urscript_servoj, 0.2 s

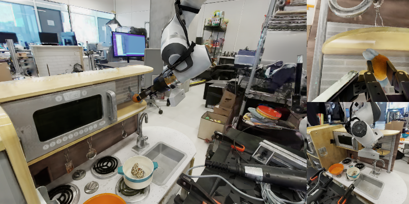R joints 9 37 -16 -110 135 154 -142, 710 -62 367, 77 17 -61, -23 97 -1, 25. Camera 241 404 604, 60 -71 -37, -76 -65 4
servoj([0.1600, 0.6442, -0.2768, -1.9246, 2.3632, 2.6822, -2.4739])
rq_move(181)

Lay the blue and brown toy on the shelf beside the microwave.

servoj([0.1631, 0.6905, -0.2696, -1.8706, 2.3788, 2.6973, -2.4547])
rq_move(255)
